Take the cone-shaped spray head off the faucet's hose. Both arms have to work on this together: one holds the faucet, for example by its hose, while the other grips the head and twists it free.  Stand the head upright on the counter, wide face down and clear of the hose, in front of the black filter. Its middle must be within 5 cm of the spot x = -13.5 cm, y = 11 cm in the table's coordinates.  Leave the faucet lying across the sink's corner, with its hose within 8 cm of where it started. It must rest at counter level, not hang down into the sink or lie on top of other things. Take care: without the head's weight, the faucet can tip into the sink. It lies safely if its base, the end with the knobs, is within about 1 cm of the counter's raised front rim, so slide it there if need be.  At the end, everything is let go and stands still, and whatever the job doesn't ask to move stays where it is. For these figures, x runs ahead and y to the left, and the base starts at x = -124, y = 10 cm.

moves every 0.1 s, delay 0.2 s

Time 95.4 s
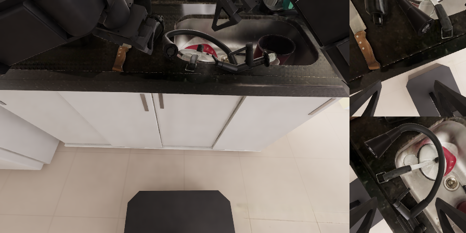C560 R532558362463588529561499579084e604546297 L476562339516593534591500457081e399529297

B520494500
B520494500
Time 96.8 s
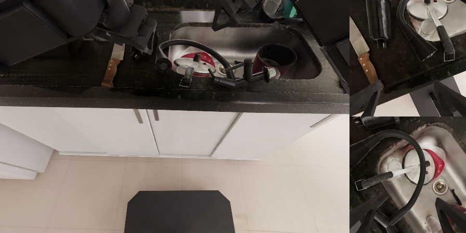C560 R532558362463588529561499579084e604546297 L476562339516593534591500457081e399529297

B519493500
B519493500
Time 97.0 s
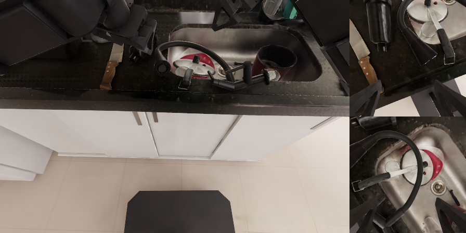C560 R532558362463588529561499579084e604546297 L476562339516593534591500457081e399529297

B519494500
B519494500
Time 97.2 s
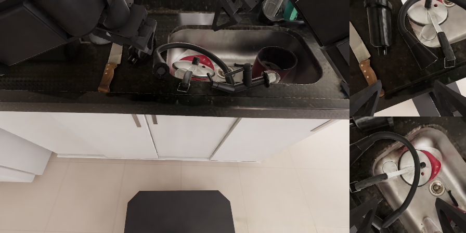C560 R532558362463588529561499579084e604546297 L476562339516593534591500457081e399529297

B520494500
B515495500
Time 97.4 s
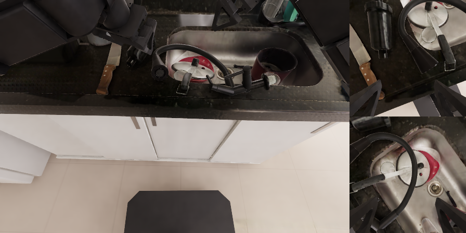C560 R532558362463588529561499579084e604546297 L476562339516593534591500457081e399529297

B510496500
B506498500
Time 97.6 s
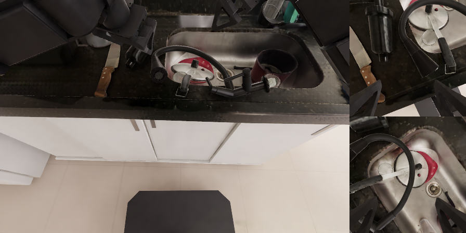C560 R532558362463588529561499579084e604546297 L476562339516593534591500457081e399529297

hold
hold
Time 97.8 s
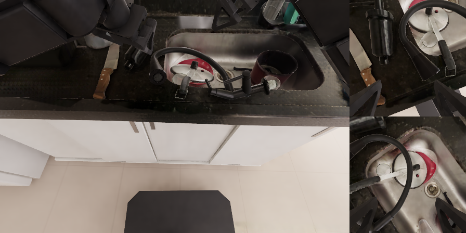C560 R532558362463588529561499579084e604546297 L476562339516593534591500457081e399529297

hold
hold
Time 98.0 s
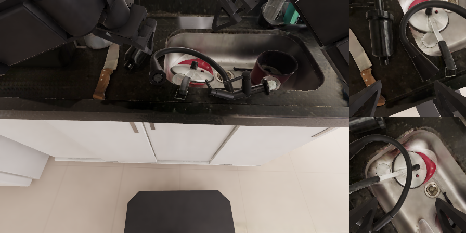C560 R532558362463588529561499579084e604546297 L476562339516593534591500457081e399529297

R499504502499499500495 L501502501497498500500
R498509503499499500495 L502504502494495501500
R495517506499499499493e502489503 L506506504490491501500e515480514
R493523507e501486505 L508505506487489502500
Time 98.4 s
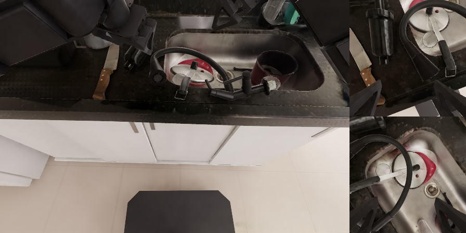C560 R532559362462588529560499580079e604545297 L476563339515594530592498461081e400528298

R497525507498499496495 L506502511488489503495
R499523509498500498500 L506506509487488502495
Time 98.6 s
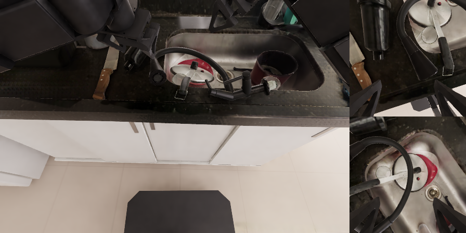C560 R529563363462588528558499581074e604544298 L478565339512597522595496468081e404525301

R495523509498499499495 L504507509487487503495
R492525508498498498500e493490508 L505505509487488503500
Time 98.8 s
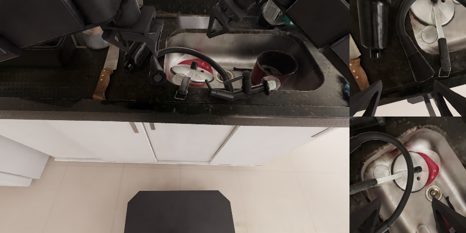C560 R530567365463588528559499581072e603543298 L479567339510599512597493476076e407521304

R486526506497498499494e490489510 L506504511488487503500
R490525506497498497500 L505505510487487502500
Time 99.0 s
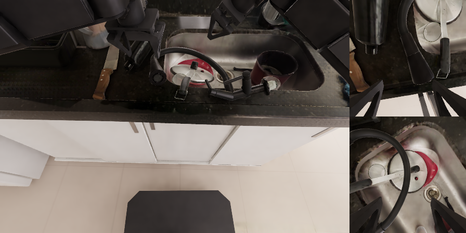C560 R529571367462588527558500581068e603541299 L481568340508600502598493484074e412518306

R490521509499498499494 L505506510487487502495
R487521507499497499500 L504504511489488503495
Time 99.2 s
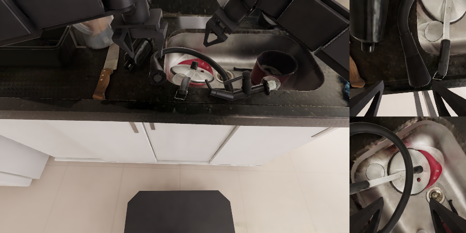C560 R528576367463590525557500582064e602540300 L482570340507599492599492493074e416516309

R488516503 L503501509493492502500
R491516503e490497506 L502500508495493502500
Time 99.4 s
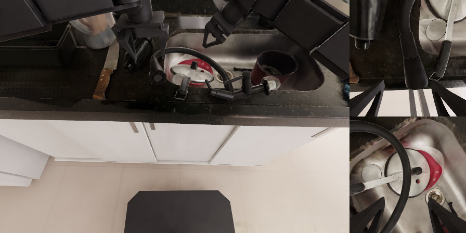C560 R527579369463590525556500583060e600540301 L483572341507598484600494502069e420514310

R491515503498499499500e491496506 L501501505493493501500e512485504
R493514502498499498500 L502500507494494502500e514484504
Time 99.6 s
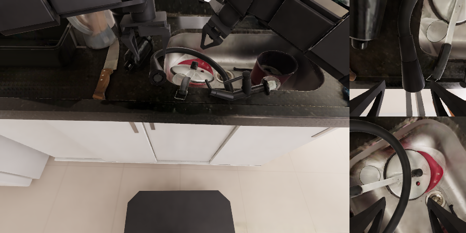C560 R526581370463589525555500583060e599540302 L484572342507598480600494506069e422512311

R490506504 L500497510498495502500
R490505502500498500500 L501498507498495501500
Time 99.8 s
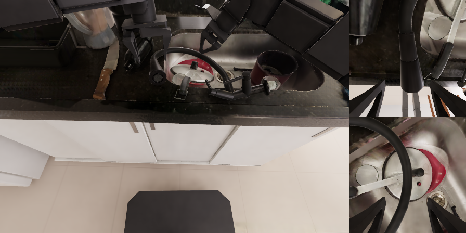C560 R526584370465591523556500583060e598540302 L484573341507596474599495510069e424511312

R490507502499498499495 L500501504496495501500e509488502
R491509503499498499495 L503502503496496501500e512485503
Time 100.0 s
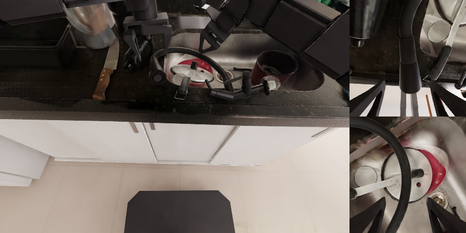C560 R525585370464590523555501583060e597540303 L485573343507596474599496513069e426509312

R490508503 L500498508499496503500
R492505502 L501496506499497500500
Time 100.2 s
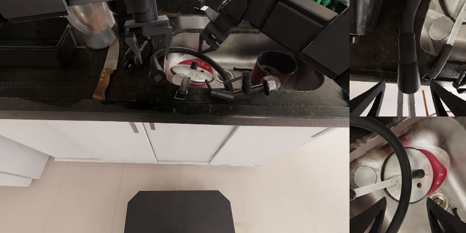C560 R525586371464591522555501584056e596540303 L485575342508595469599497516069e427508313

R493503501 L499498504
R493502500 L499498502e503492500
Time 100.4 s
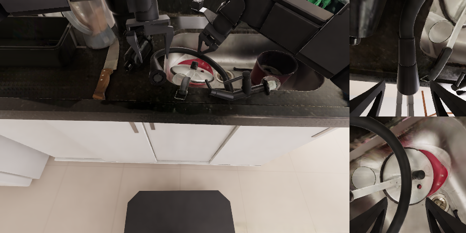C560 R525587371464591522555501584055e596540304 L485574343508595468598498519069e429507313

R493502500 L500498502e503492500
R492502499 L497496505
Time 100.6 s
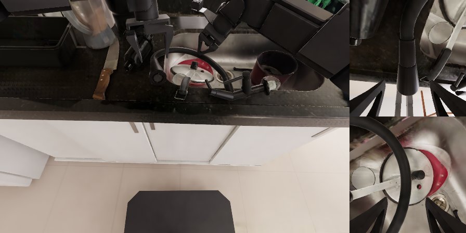C560 R525587371464591522555501584055e595540304 L486575342509594466598497519069e430506313

R492502500 L500495505
R494501499 L501497501
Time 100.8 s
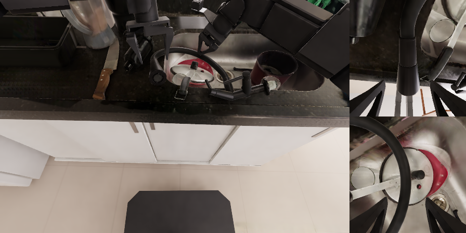C560 R524587371465591522554501584055e595540304 L485575343508594468598498519069e430505313

R497501500 L501498501
hold
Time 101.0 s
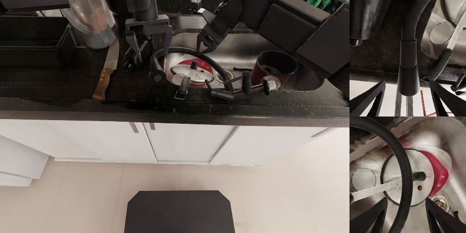C560 R523587371464591522554501584055e594541304 L485574344508594468598498519069e430505313

hold
hold
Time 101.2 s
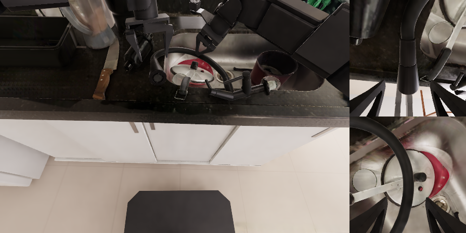C560 R523587371464591522554501584055e594541304 L485574344508594468598498519069e430505313

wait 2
R498504501 L500504499498500502500
R497508501 L500507497495501503500
R495514502 L501513495492501505500
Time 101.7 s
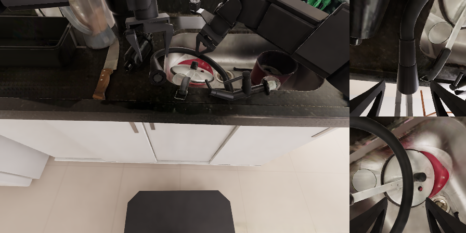C560 R523588372464591522554501584055e594541305 L485574344508594468598499519069e431504313

R494517502 L500515495491501507500
R496515501 L500512497494500505500e519496504
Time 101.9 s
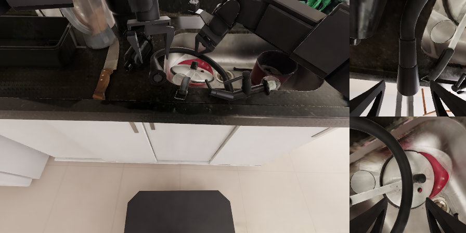C560 R522589373464590523553500585055e593541305 L486576342505593462598502518069e434505314

R497516499 L500510498496500504500e516496503
R499517499 L496507500497501505500
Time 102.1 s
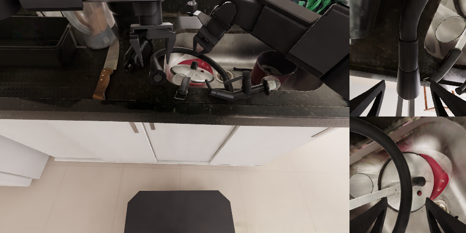C560 R520590374464590523553500585055e591541306 L487579341501590456598507517069e438504315

R498517499 L498508500496501504500
R497515498 L499509499496500503500
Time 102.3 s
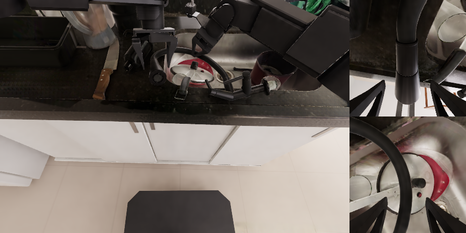C560 R520591374464590523553499584055e590542306 L486580341499589455598509517069e440504315

R498512498 L499507499497500502500
R499512498 L498507498496500503500
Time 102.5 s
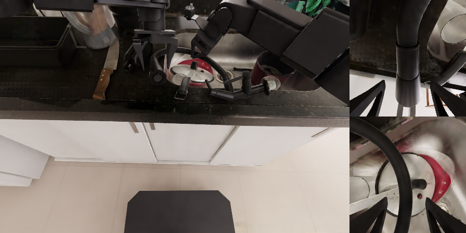C560 R519594375464591523554500584055e589542306 L486581341496588453598512515069e443504316

R499514498 L499507497496500503500
R498514498 L500506500498501504500
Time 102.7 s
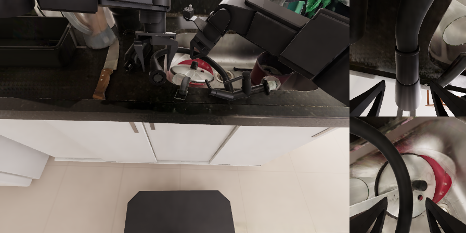C560 R519594375464590523553499585055e588542306 L486583340496586449598513515069e446503316

R499512496 L500503499
R500508496 L498501501
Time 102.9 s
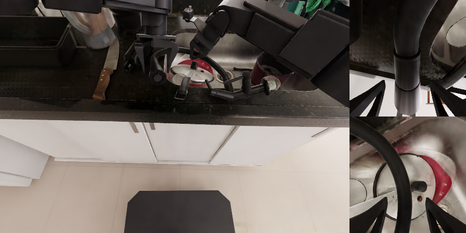C560 R519596375464590523554500584055e588543307 L486584339494585448598516514069e448503316

R501507497 L498499501
R501506497
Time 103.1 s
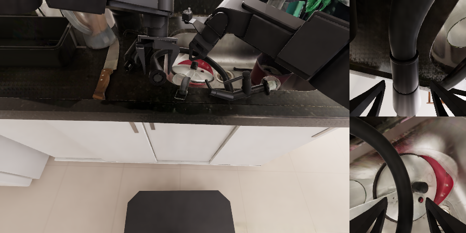C560 R518596375464591523554500584055e587543307 L486584339492585448598517514069e450503316

R501506497
R501505497
R500503498
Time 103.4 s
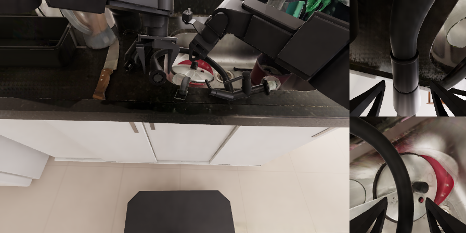C560 R518597375464591522554500584055e587543307 L486584340492585448598517514069e450503316

hold
hold
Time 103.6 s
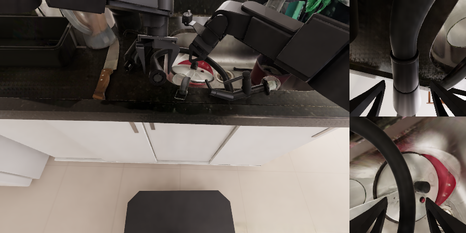C560 R518598374464591522554501584055e587544306 L486584340492585448598517514069e450503316

hold
R500500500500500500460 L500500500500500500460
R500500500500500500460 L500500500500500500460
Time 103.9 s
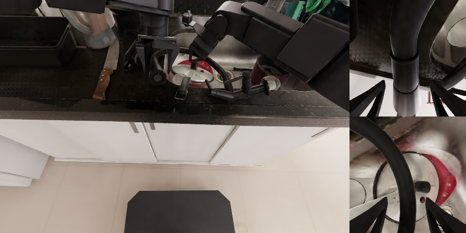C560 R518598374464591522554501584055e587544306 L486584340492585448598517514069e450503316

R500500500500500500460 L500500500500500500460
R500500499500500500480 L500500500500500500461
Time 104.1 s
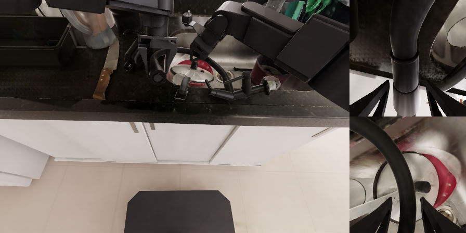C560 R519598375465591522554501584020e587544306 L486584339492585447598517514040e450503316

R499500499500499500481 L500500500500500500461
R500500500500500500481 L500500501500500500461
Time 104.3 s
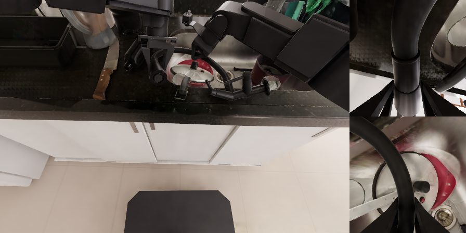C560 R519598375465591522554501584020e587544306 L486584339492585447598517514040e450503316

R500500500500500500481
R499497499500500503490 L501495500502498497490
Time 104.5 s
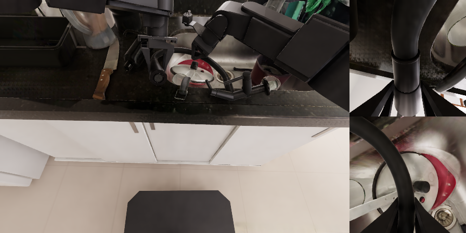C560 R519598375465591522554501584020e587544306 L486584339493585447598517513040e450503316

R500494499500500505490 L502489500503496494490
R499490497500500509490 L507478499505495487490e460504495
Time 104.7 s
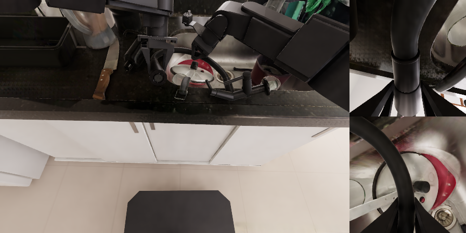C560 R519598375464591522554501584020e588544306 L486584339493585448598517514040e449502316

R499485497501500513490 L510470499507494483490e450508493
R500485495501499512490 L513471495505494479490
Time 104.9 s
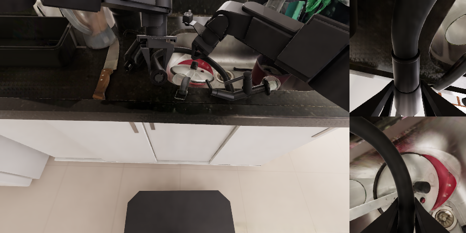C560 R518597375459589522554504584020e589544306 L487581340499587451598511518040e443503315

R499486494501499510490 L513476493505495480490
R500487495501499509490 L512480494506495480490e457531490
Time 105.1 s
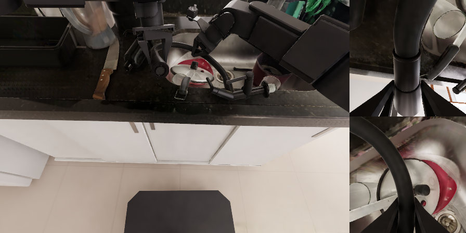C560 R518594375453585523554507584020e591545305 L488577340510589455597500523040e436504315

R499488495501498508490 L511481494506496479490e459540488
R500490495500498505490 L511486494505497478490
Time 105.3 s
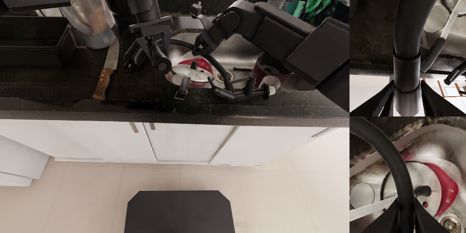C560 R518592374447582524554511583020e593546303 L490573340522589460596488527040e428507313

R499491496501499504490 L508488496505497479490
R498492497501499503490 L506490496506497479490e473549483
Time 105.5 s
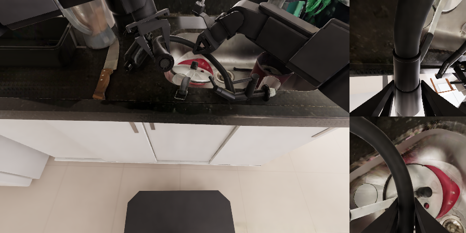C560 R519591374444579523553513584020e594546303 L492570339536586465592474530040e421515311

R498493496 L506492496506497479490e477556481
R498495496 L506495494505497478490
